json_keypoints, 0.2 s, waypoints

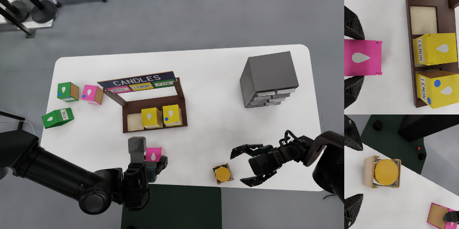R 299 -312 52, -26 59 -76, 92 40 0, 76. L 331 -6 59, 37 1 -93, 3 -100 0, 62. Camera 305 -201 861, 24 16 -96, 4 -99 -15
{"right": {"points": [329.7, -382.8, 144.1, 254.7, -330.9, 52.6, 342.7, -292.9, 52.2]}, "left": {"points": [286.9, -7.6, 170.0, 332.5, -47.3, 58.6, 329.9, 34.6, 58.5]}}

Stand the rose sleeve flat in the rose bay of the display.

{"right": {"points": [329.7, -382.7, 144.0, 254.4, -331.0, 52.5, 342.6, -292.8, 52.0]}, "left": {"points": [287.2, -7.4, 177.4, 332.7, -43.8, 65.9, 330.3, 31.3, 65.8]}}
